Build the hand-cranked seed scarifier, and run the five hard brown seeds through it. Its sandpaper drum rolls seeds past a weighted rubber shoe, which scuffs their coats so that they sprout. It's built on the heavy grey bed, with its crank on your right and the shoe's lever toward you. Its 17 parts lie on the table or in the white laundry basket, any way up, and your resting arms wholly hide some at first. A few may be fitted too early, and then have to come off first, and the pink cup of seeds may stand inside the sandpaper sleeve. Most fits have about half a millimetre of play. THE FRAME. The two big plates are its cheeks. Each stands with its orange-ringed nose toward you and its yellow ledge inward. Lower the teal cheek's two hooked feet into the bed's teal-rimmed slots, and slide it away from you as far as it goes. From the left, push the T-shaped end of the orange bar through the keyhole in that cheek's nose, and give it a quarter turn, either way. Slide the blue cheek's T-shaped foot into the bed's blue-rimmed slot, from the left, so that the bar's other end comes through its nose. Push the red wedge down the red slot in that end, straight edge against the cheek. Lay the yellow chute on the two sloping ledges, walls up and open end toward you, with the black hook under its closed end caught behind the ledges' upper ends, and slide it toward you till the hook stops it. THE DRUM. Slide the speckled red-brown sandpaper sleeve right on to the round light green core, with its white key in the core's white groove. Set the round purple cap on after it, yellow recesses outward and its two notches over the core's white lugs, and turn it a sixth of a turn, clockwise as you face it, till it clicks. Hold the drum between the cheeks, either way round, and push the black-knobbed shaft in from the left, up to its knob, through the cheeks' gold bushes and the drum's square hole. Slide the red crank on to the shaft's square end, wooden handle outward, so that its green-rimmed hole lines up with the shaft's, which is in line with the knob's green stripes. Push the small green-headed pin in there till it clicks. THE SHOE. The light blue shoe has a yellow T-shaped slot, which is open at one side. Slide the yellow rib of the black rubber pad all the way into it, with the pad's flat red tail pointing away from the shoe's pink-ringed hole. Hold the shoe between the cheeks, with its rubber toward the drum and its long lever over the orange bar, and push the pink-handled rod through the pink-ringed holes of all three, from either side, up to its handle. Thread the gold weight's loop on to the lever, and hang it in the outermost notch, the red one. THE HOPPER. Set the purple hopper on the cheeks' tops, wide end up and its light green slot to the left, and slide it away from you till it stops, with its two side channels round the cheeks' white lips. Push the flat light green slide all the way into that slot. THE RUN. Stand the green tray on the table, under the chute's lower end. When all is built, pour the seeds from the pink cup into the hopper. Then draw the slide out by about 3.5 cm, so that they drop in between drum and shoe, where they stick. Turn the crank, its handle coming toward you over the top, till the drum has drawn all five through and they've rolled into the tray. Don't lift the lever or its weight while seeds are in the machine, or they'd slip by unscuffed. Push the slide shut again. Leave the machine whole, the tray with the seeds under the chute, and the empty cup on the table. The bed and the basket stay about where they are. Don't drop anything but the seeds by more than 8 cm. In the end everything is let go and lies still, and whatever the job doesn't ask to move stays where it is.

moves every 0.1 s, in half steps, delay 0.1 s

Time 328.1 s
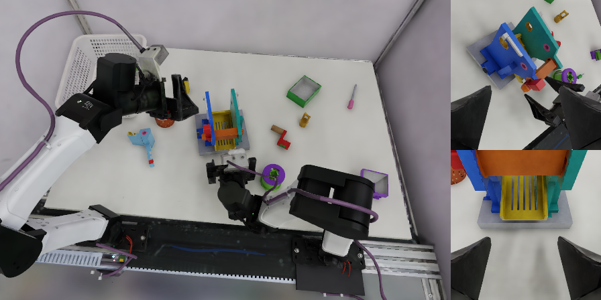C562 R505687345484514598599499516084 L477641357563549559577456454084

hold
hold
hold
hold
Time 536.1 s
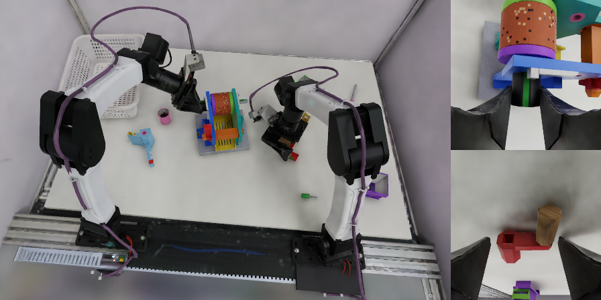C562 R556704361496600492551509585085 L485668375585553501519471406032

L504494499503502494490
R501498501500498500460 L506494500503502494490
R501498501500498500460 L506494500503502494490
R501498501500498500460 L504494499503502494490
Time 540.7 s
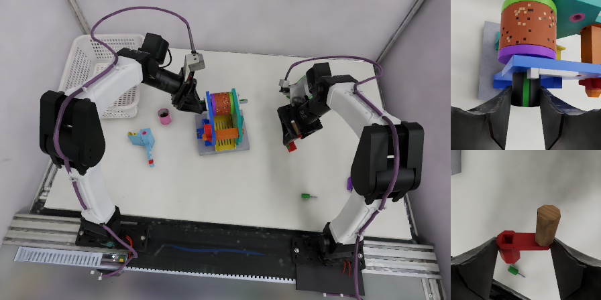C562 R555688363467593516587524543064 L485668375585553501519471406032

R480464531517550543490 L504494499503502494490
R480464534517550543490 L504494499503502494490
R478466538518550541490 L506494500503502494490
R478466541517552540490 L506494500503502494490
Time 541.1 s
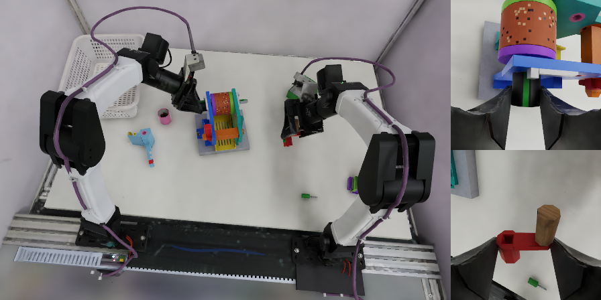C562 R554686365459587528591536522064 L485668375585553501519471406032

R476468546518552538490 L507494499503502494490
R474472551519552537490 L504494499503502494490
R475476555521554536490 L504494499503502494490
R474476559522554534490 L504494499503502494490
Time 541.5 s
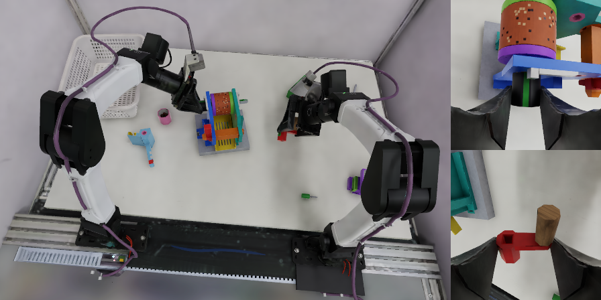C562 R551686369457580541588547501064 L485668375585553501519471406032

R474474562524554533490 L507494499503502494490
R474472565525556531490 L507494499503502494490
R473470563528556531490 L504494499503502494490
R474468565528556531490 L504494499503502494490
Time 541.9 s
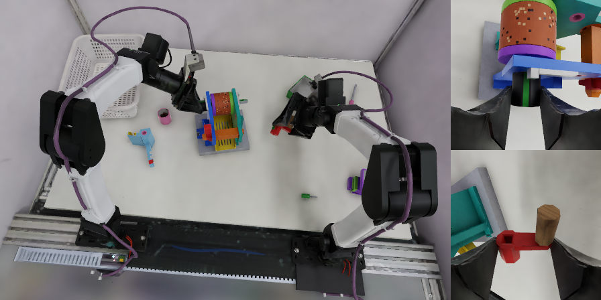C562 R547688374460574554580557481064 L485668375585553501519471406032

R477460562532556533490 L504494499503502494490
R480454562534556534490 L506494500503502494490
R481448558534554537490 L506494500503502494490
R483442556536552540490 L504494499503502494490
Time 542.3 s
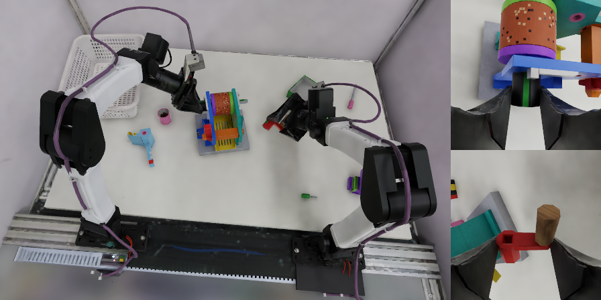C562 R543689378466567566567567467064 L485668375585553501519471406032

R484434552538552541490 L504494499503502494490
R487432547538550544490 L507494499503502494490
R488426539538548547490 L507494499503502494490
R491420537539546548490 L507494499503502494490
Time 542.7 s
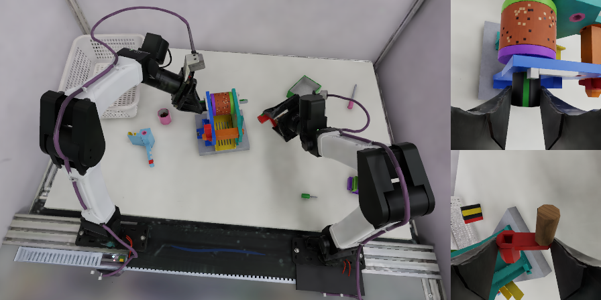C562 R539688381472557577547578460064 L485668375585553501519471406032

R495418530538544550490 L504494499503502494490
R497416525538540550490 L504494499503502494490
R500416520538536547490 L504494499503502494490
R500418514536532546490 L504494499503502494490
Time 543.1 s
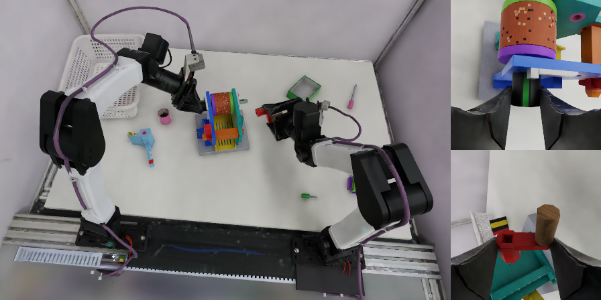C562 R537684383477545586525588460064 L485668375585553501519471406032

R491424511532526536490 L506494500503502494490
R487432507528520529490 L504494499503502494490
R486440506524514521490 L507494499503502494490
R493450504521512516490 L506494497503502494490
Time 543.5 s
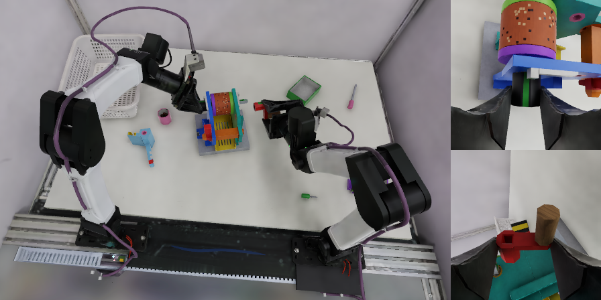C562 R533679384480537591512593465064 L485668375585553501519471406032

R499460504518510513490 L507494499503502494490
R497464503515510510490 L504494499503502494490
R493468501514508509490 L504494499503502494490
R489470500514506509490 L504494499503502494490
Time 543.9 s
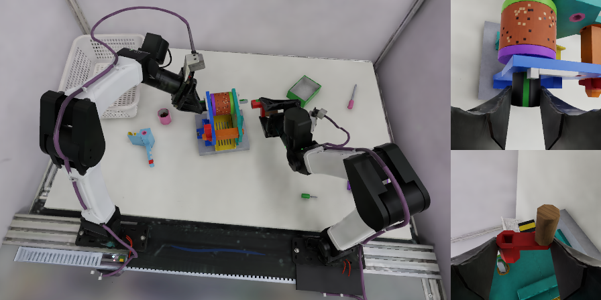C562 R531678384481535592509594466064 L485668375585553501519471406032

R494470503513506507490 L504494499503502494490
R503470506514506506490 L504494499503502494490
R507470507514506506490 L506494500503502494490
R507472507514506506490 L507494499503502494490
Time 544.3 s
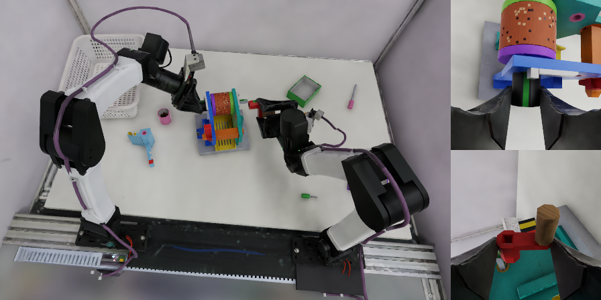C562 R530678383481535592508594466064 L485668375585553501519471406032

R507472507513504507490 L507494499503502494490
R506470506513504507490 L506494500503502494490
R504474504513504507490 L504494499503502494490
R503480503510502504490 L504494499503502494490
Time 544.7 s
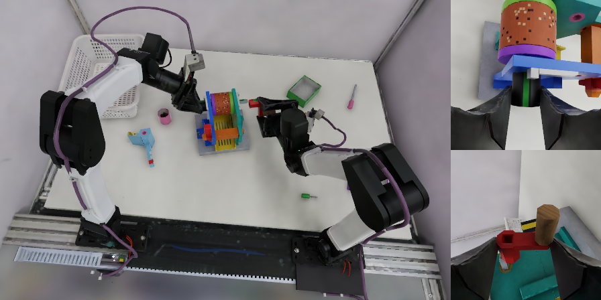C562 R530676384482532593507595469064 L485668375585553501519471406032

R504486501507502504490 L504494499503502494490
R503492500 L504494499503502494490
R501496499 L506494500503502494490
L507494499503502494490
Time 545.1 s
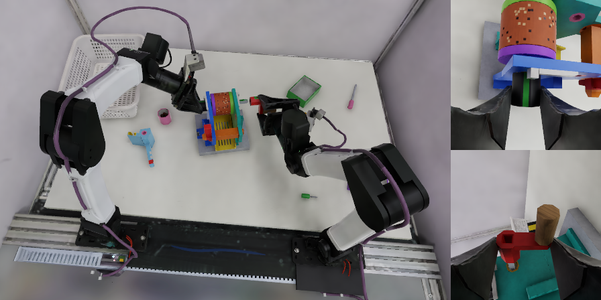C562 R530674384482528594505596472064 L485668375585553501519471406032

L506494497503502494490
L504494499503502494490
R496500499 L504494499503502494490
R492500500 L504494499503502494490
R493500499 L506494497503502494490
R494500500 L504494499503502494490
R494500500 L506494497503502494490
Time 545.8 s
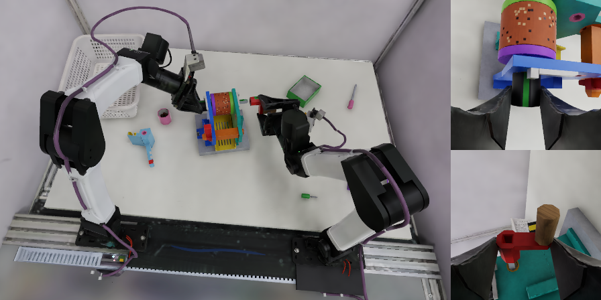C562 R530674384482528594504596472064 L485668375585553501519471406032

L504494499503502494490
L507494499503502494490
L504494499503502494490
L506494500503502494490
L504494499503502494490
L506494497503502494490
L506494500503502494490
L504494499503502494490
L504494499503502494490
L506494500503502494490
L507494499503502494490
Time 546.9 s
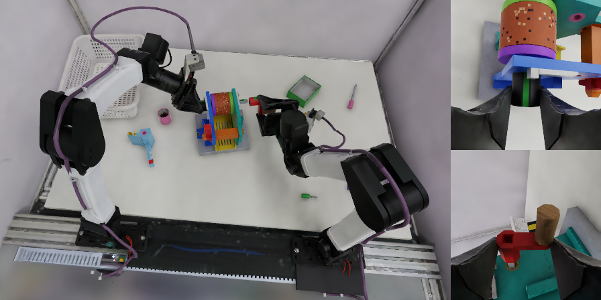C562 R529674384482529594505596472064 L485668375585553501519471406032

R500496503 L506494497503502494490
R500496503 L504494499503502494490
R500496503 L504494499503502494490
L504494499503502494490
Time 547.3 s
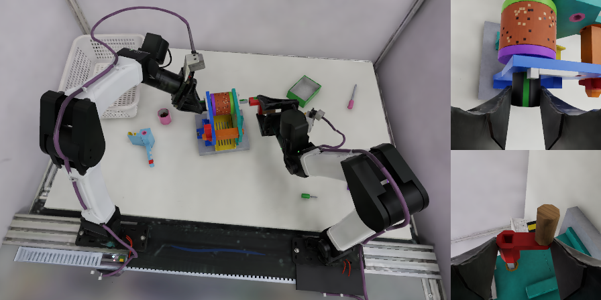C562 R529674384482529594505596472064 L485668375585553501519471406032

L507494499503502494490
L506494500503502494490
L504494499503502494490
R499500501 L504494499503502494490
L504494499503502494490
L507494499503502494490
L506494497503502494490
L507494499503502494490
L504494499503502494490
L504494499503502494490
L504494499503500494490
L506494500503502494490
L504494499503502494490
L504494499503502494490
L504494499503502494490
L506494497503502494490
L507494499503502494490
L507494499503502494490
L504494499503502494490
L504494499503502494490
L504494499503502494490
R499500499 L506494500503502494490
R496500499 L504494499503502494490
R494498497 L504494499503502494490
R493498499 L506494497503502494490
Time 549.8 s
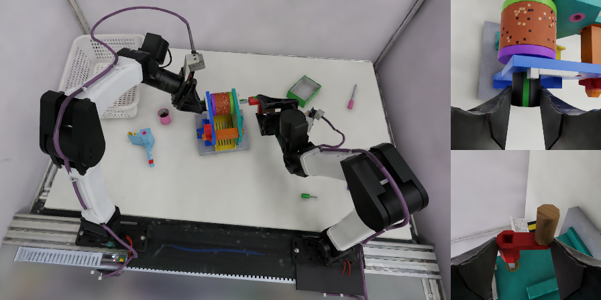C562 R529674384482529594505596472064 L485668375585553501519471406032

R492498500 L507494499503502494490
R492498500 L507494499503502494490
R489498500 L504494499503502494490
R487500498 L504494499503502494490
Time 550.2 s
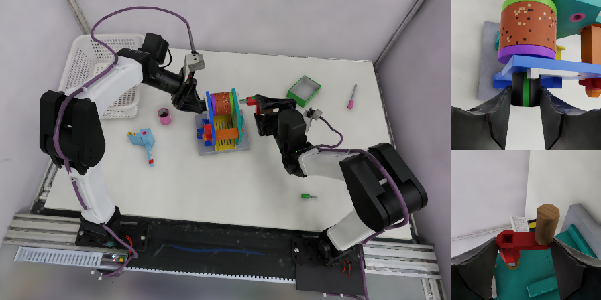C562 R527674384482528594505596472064 L485668375585553501519471406032

R490500498 L504494499503502494490
R493500499 L504494499503502494490
R496502499 L504494499503502494490
R496502499 L506494500503502494490
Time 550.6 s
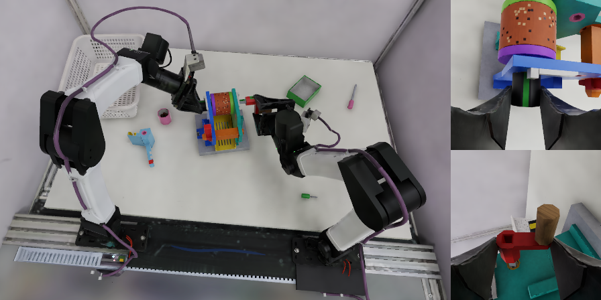C562 R526674384483528594504596472064 L485668375585553501519471406032

R496502499 L507494499503502494490
R496502499 L507494499503502494490
R496502499 L504494499503502494490
L504494499503502494490
L504494499503502494490
L507494499503502494490
L504494499503502494490
L504494499503502494490
L504494499503502494490
L507494499503502494490
R494500497 L507494499503502494490
R486500497 L504494499503502494490
R482502496 L504494499503500494490
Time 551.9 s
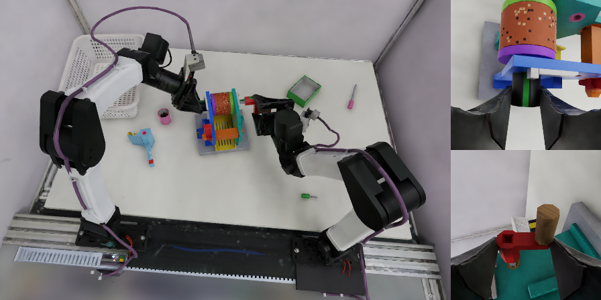C562 R525674384483528594504596472064 L485668375585553501519471406032

R477502494 L504494499503502494490
R477502494 L504494499503502494490
R479500496 L504494499503502494490
R483500497 L504494499503502494490
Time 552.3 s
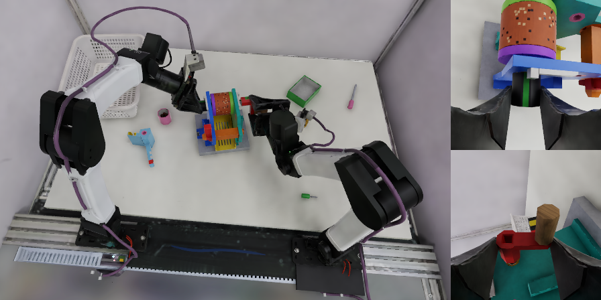C562 R522674383482528594505596472064 L485668375585553501519471406032

R486502497499502501490 L504494499503502494490
R486502497 L504494499503502494490
R486500497 L506494497503502494490
R486502497 L507494499503502494490
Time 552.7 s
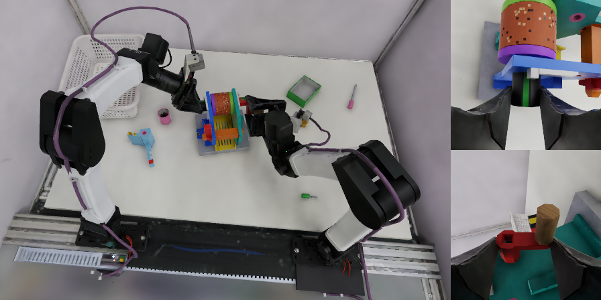C562 R519674383482529594504596472064 L485668375585553501519471406032

R492500497 L506494497503502494490
R496502499 L504494499503502494490
L504494499503502494490
L504494499503502494490
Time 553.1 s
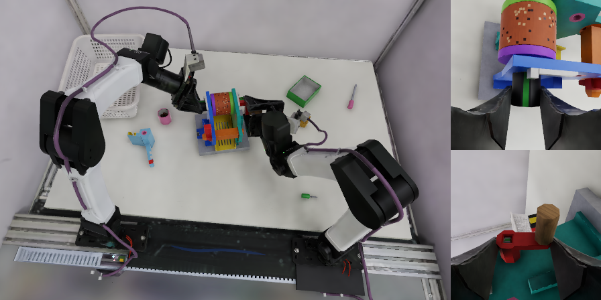C562 R519674383483529594504596472064 L485668375585553501519471406032

L504494499503502494490
L504494499503502494490
L506494497503502494490
L506494497503502494490
L506494497503502494490
L504494499503502494490
L504494499503502494490
L504494499503502494490
L504494499503502494490
R499500499499498499520 L506494497503502494490
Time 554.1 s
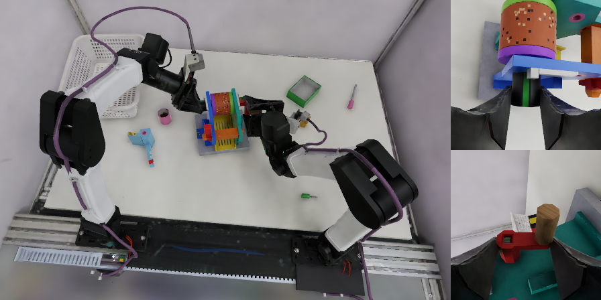C562 R518674383484529594504596472064 L485668375585553501519471406032

R500500500499500499520 L506494497503502494490
R500500500499500499519 L506494497503502494490
R504500501 L504494499503502494490
R511502503 L504494499503502494490
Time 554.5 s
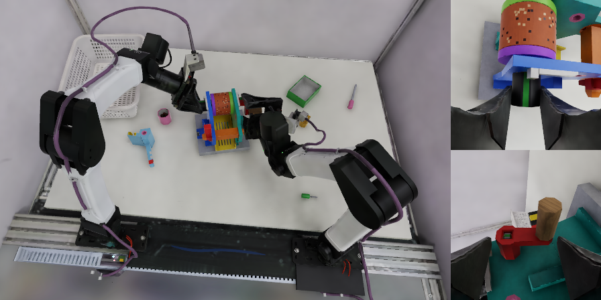C562 R517673382482529594504596471082 L485668375585553501519471406032

R511502503 L504494499503502494490
R507500501 L504494499503502494490
R510496490 L504494499503502494490
R514492480 L506494500503502494490
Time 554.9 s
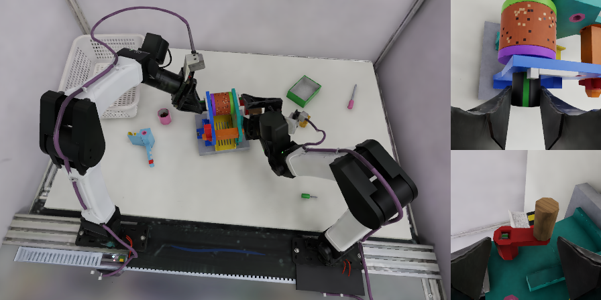C562 R517674382482530594505595471082 L485668375585553501519471406032

R516486462 L506494497503502494490
R520482446 L506494497503502494490
R517484452 L504494499503502494490
R516488456 L504494499503502494490
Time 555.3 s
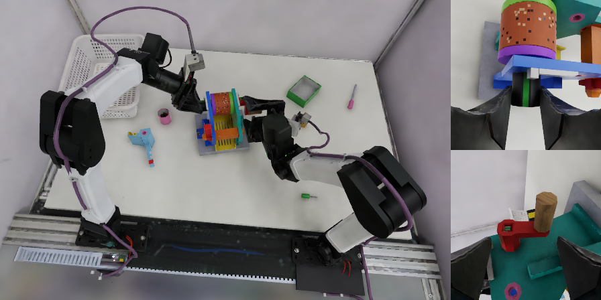C562 R518671377481529594505596471082 L485668375585553501519471406032

R516498462500506500500 L504494499503502494490
R519506462499506499500 L506494497503502494490
R519502465499508499500 L506494497503502494490
R519498473500508500500 L504494499503502494490
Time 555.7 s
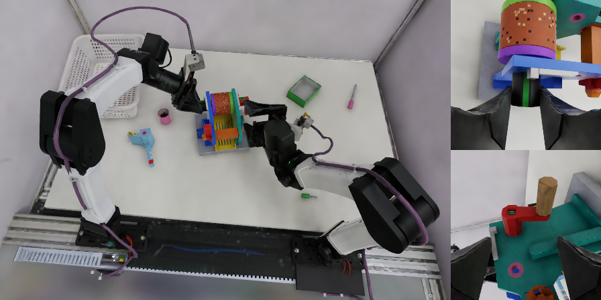C562 R519670373481529594505596472082 L485668375585553501519471406032

R517500475499508501500 L504494499503502494490
R519504473499506501500 L504494499503502494490
R519506473497506500500 L506494497503502494490
R517504475 L506494497503502494490
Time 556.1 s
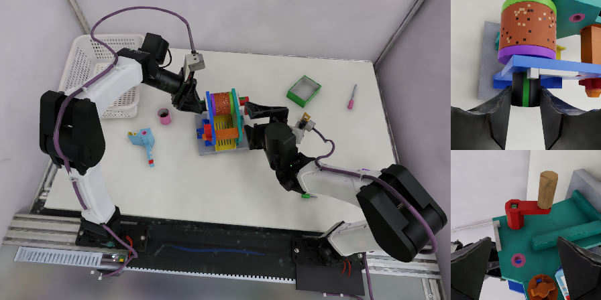C562 R519669370481528594505596472082 L485668375585553501519471406032

R516504482 L504494499503502494490
R514508486 L504494499503502494490
R516512487497506500500 L504494499503502494490
R514514489 L506494497503502494490
